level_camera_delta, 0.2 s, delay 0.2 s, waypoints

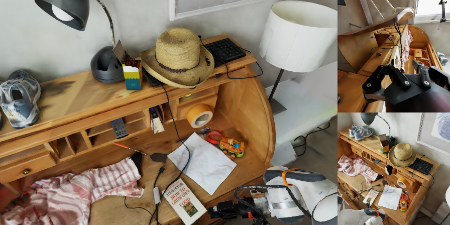R 162 937 309, -95 30 -4, -30 -95 0, 60. Camera 993, 0 74 67, 100 1 0

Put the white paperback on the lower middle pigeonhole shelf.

R497550495505536535499
